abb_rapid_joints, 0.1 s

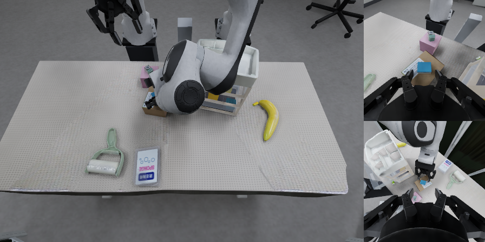R joints 32 -46 -28 -160 -9 137 -76, 388 -178 315, 29 29 -91, 70 -71 0, 62. L joints -17 36 -12 -102 -27 114 93, 448 -111 84, -53 -31 -79, -50 86 0, 62. Camera 841 -27 659, -45 0 -89, 0 100 0
T_ROB_R: MoveAbsJ [32.1,-46.3,-27.9,-160.1,-8.5,137.4,-76.2], vmax, fine, tool0;
T_ROB_R: g_MoveTo 62.3;
T_ROB_L: MoveAbsJ [-16.8,36.0,-12.2,-102.2,-26.8,113.7,92.9], vmax, fine, tool0;
T_ROB_L: g_MoveTo 61.6;

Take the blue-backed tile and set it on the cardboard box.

T_ROB_R: g_MoveTo 62.4;
T_ROB_L: MoveAbsJ [-16.7,36.1,-12.2,-101.5,-26.6,112.6,92.7], vmax, fine, tool0;
